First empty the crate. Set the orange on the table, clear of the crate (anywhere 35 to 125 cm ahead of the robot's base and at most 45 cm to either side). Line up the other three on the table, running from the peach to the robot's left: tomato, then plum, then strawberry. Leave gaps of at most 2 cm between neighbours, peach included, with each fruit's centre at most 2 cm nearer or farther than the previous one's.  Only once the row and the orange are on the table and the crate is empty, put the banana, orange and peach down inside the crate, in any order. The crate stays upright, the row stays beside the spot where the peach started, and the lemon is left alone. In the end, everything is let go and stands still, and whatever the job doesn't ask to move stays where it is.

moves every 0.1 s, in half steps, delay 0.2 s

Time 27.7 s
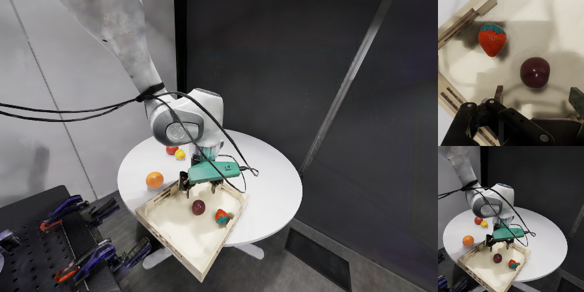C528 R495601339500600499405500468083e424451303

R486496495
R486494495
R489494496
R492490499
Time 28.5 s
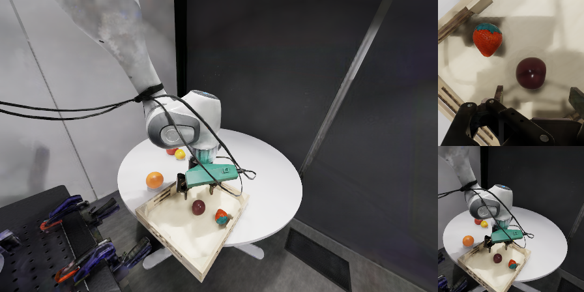C528 R493601339500600501405500467083e424451303

hold
hold
hold
hold
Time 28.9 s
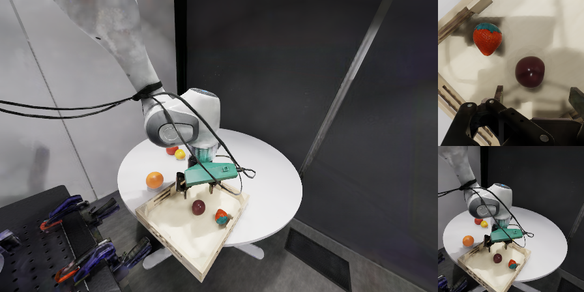C528 R493601339500600501405500468083e423451302

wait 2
R507514500500500500491
R512526496502500499491
R514550495502500499492
R515572493
R514578495
R513574500
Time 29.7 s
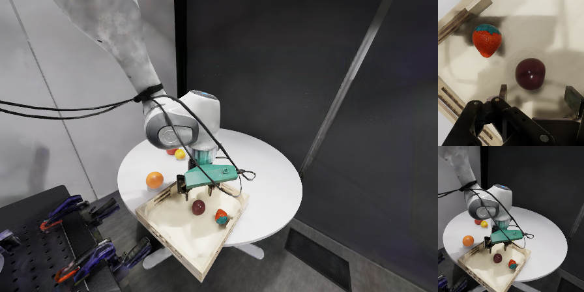C528 R493603338500600501405501467074e424452303

R511560504500502500500
R509548508500502503500
R510532510
R511522511
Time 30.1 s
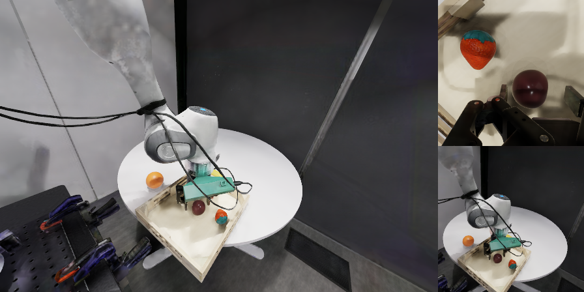C528 R493612336500600500405500468073e429456306

R511516511
R510512510
R509510508
R506508505
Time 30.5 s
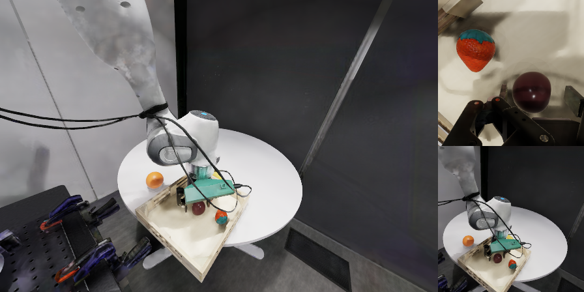C528 R493614337499600500405499468073e430458307

R504506502
hold
hold
hold
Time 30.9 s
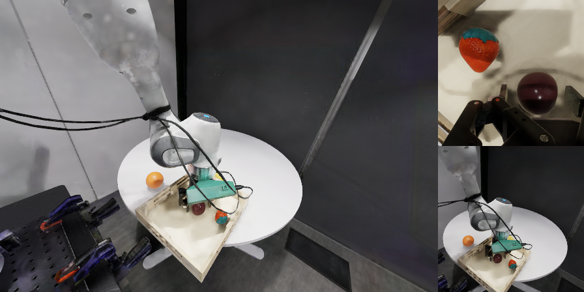C528 R494615337499600500405499468073e432459307

hold
hold
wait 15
R500498500499498498460
R500498500500498497460
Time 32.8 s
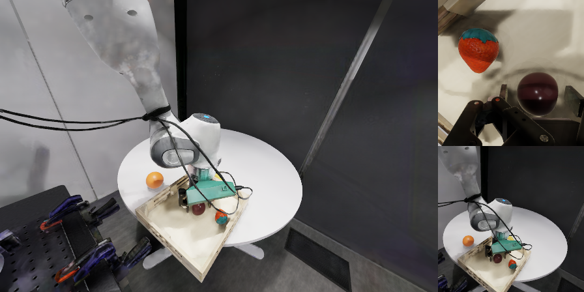C528 R494615337499600500405499468073e432459307

R500498500500500500460
R499500498500500500460
R500500497500500500460
R500500497500500500460
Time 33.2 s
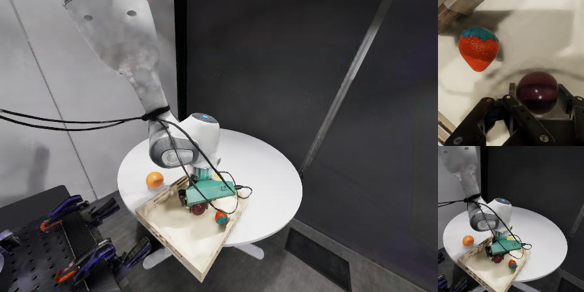C528 R494615337500600500405500468049e432459308

R496484495498500501460
R494464495498500504460
R483430513498500504460
R470402530
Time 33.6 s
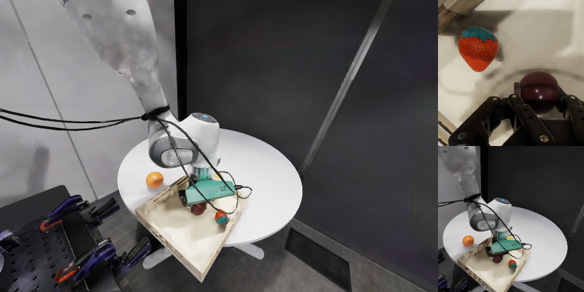C528 R494614337500600501405500468042e430457307

R450394569497498502490
R432398598498496501490
R413424620
R405448629497496502490
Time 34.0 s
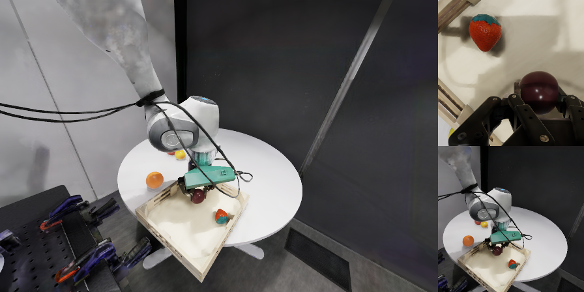C528 R492603344500600501405500469042e424453306

R403472633497496502490
R409486634494494502490
R414492637494494502490
R421494640494496502490
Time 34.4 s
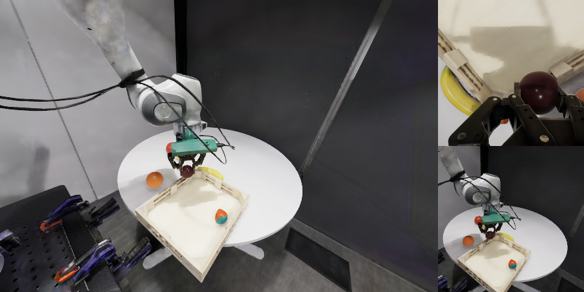C528 R475594367501600503406502466042e414448308

R424496644494496502490
R428502646494496502490
R428508649492496503490
R429512651491496502490
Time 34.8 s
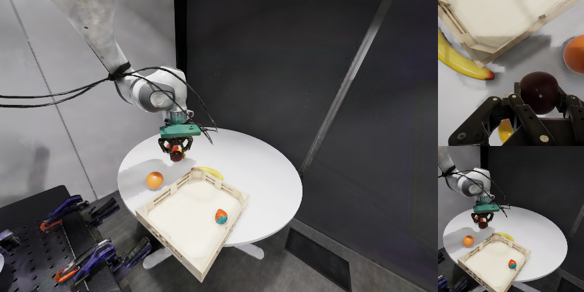C528 R461591388501600503407502464042e409450313

R429514653491496502490
R430514655493496500490
R429516656493496500490
R430516658493496500490
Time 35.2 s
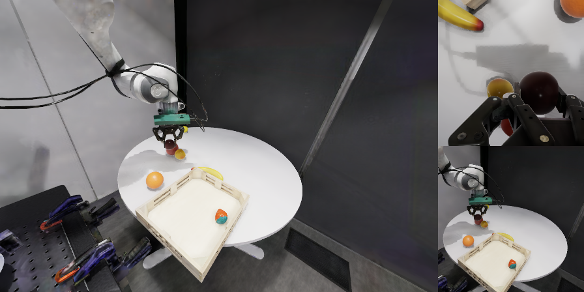C528 R447589409500600503407501462042e406454322

R431530657493496500490
R433544658494496499490
R449574638494498499490
R462600618494498499490
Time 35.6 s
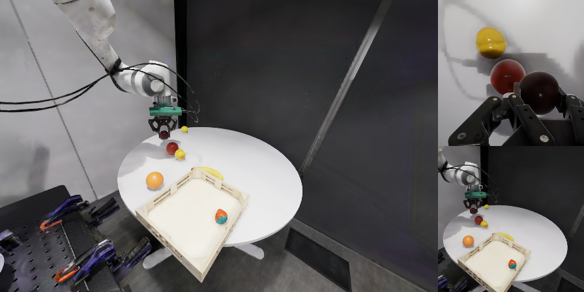C528 R433589431499600504408501460042e403462332

R485620579494500499490
R502630552493500498490
R513616530
R516598523
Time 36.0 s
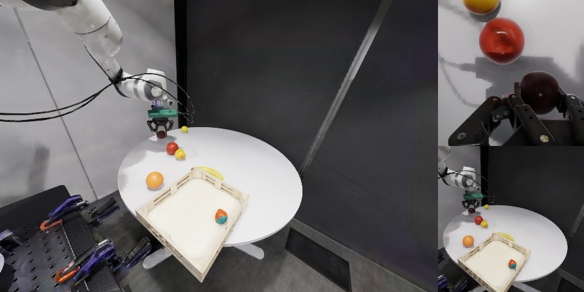C528 R426601443499600503408500460042e402473341

R514574522
R515558519
R513546513
R512542509499500498490
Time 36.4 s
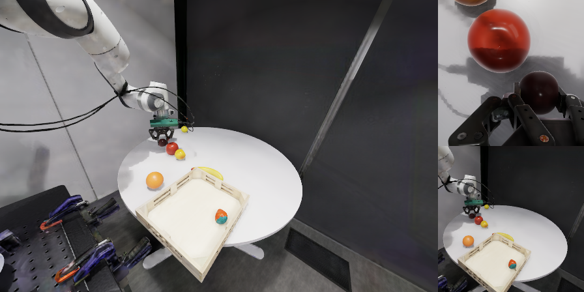C528 R427611444499600501408499460042e403481346

R510534507
R512528509
R512524509
R511522511
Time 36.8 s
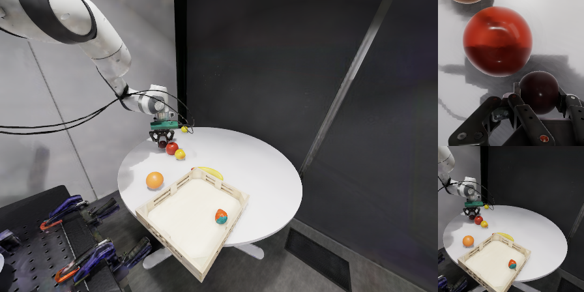C528 R427614444499600501408499460042e403483347

R512522509
R512522509
R510522507
R508518507
R504510505
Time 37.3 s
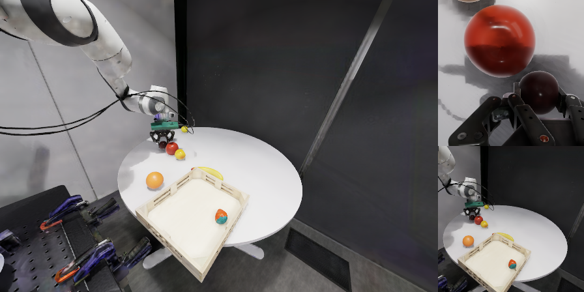C528 R428615444500600501408500460042e404485347

R498502504
R497502500
R496502498
R495502496
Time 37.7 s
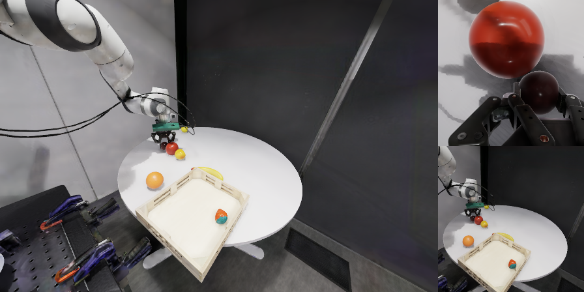C528 R429616445500600501408501460042e404486348

R496502495
R496502495
R496502495
R496500495498500501532
R496500495497500500532
R496500495497500500532
R499496496497500500526
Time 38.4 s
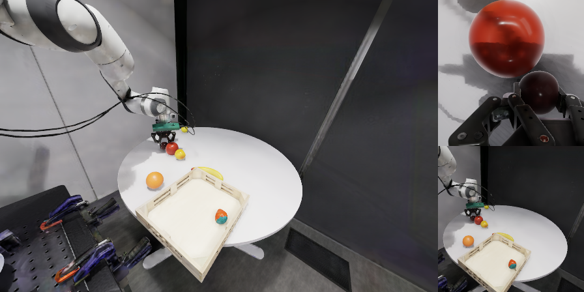C528 R429617445500600501408500460047e404487348

R501476494497500500518
R501458492496500501509
R504418489
R505380486
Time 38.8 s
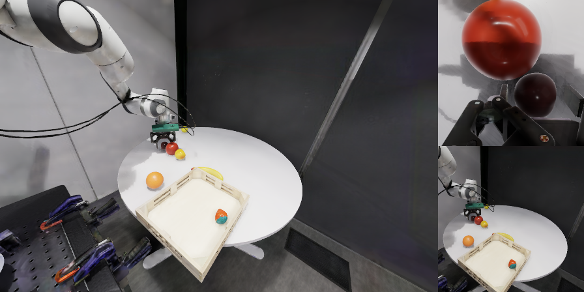C528 R428617445499600500408499460073e404486348

R522360466
R536354442
R565378397500498500500
R586404363
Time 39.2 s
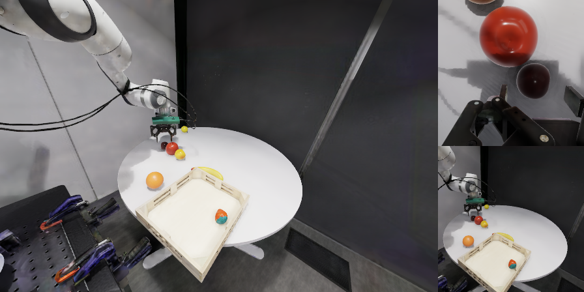C528 R430602445499600500408499461073e405479344

R601436333500494500500
R607458321502492499500
R606472320504492499500
R601478323504492499500
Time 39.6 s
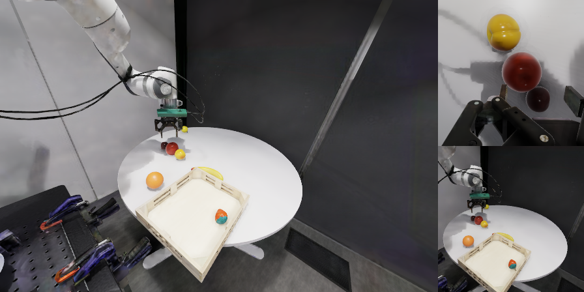C528 R443593431499600498408499461073e408467335

R598478326504492499500
R596478330506492501500
R597476334507492500500
R597476337507492500500
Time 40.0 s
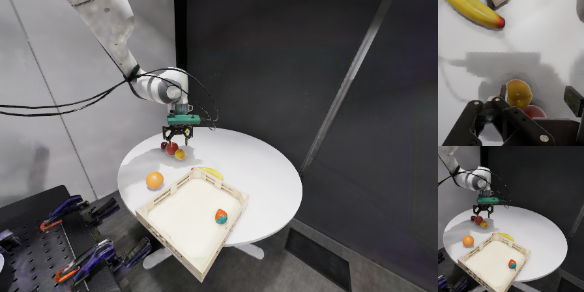C528 R463592403499600497409498458073e414458323

R596476340507494500500
R596478343508494501500
R595478345508494501500
R597478347510494500500
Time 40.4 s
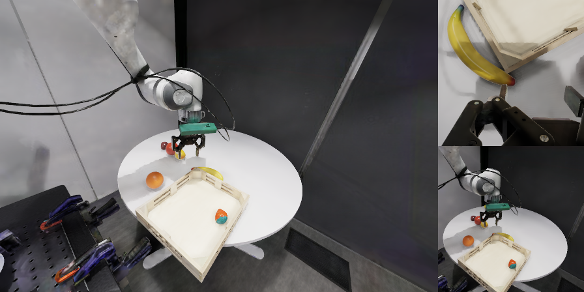C528 R478591382499600496410498456073e417454314

R598482349509494498500
R599484350509494498500
R598500356509494498500
R597514364508494497500
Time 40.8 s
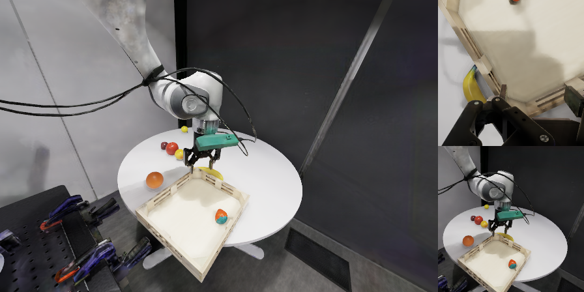C528 R497591356499600497411497454073e423452305

R584534390509496495500
R571554415509496495500
R546558449508496497500
R532556473504498499500
